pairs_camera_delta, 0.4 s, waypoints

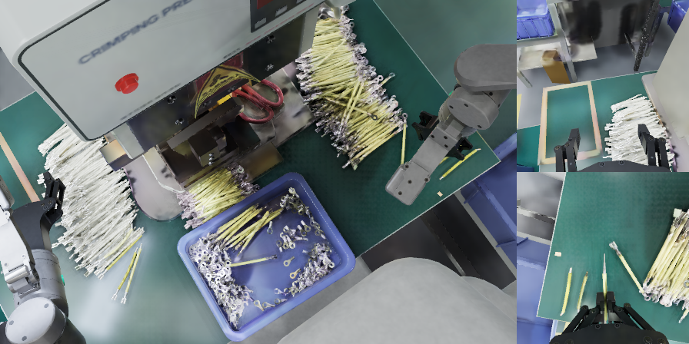R 268 -40 1076, -1 22 97, -81 -57 13, 4. L -319 27 942, -35 -61 71, 90 -42 8, 72. Camera 1070, 0 -23 -97

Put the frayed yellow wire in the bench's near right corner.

R: position x=+14 y=-1 z=+13 rotation rx=-0.2 ry=+1.0 rz=+3.8 grip=-4
